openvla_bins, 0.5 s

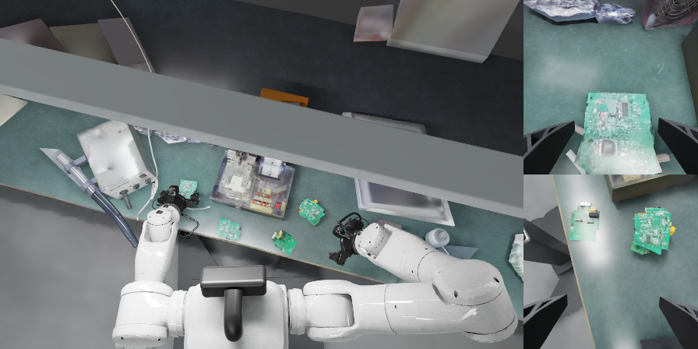R 261 227 1144, -27 15 95, 52 -81 27, 89. L -305 65 1347, 11 -41 90, 99 6 -9, 90. Camera 1344, 1 -31 -95

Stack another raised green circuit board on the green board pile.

128 128 128 128 128 128 255 129 127 135 128 128 128 255
